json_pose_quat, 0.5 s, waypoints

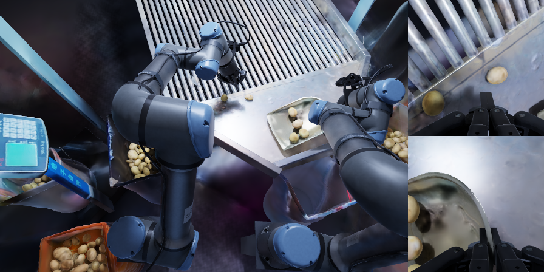R 512 -462 114, 32 12 -94, 21 -98 -5, 7. L 635 -98 86, -8 -41 -91, -16 -89 42, 1. Camera -17 18 1014, 40 2 -92, 4 -100 0
{"right": {"position": [0.512, -0.462, 0.114], "rotation": [0.044, -0.980, -0.101, -0.169], "gripper": 0.007}, "left": {"position": [0.635, -0.098, 0.086], "rotation": [0.214, 0.973, -0.088, -0.021], "gripper": 0.001}}

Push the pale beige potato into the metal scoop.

{"right": {"position": [0.517, -0.450, 0.111], "rotation": [0.040, -0.983, -0.049, -0.171], "gripper": 0.000}, "left": {"position": [0.635, -0.101, 0.075], "gripper": 0.000}}
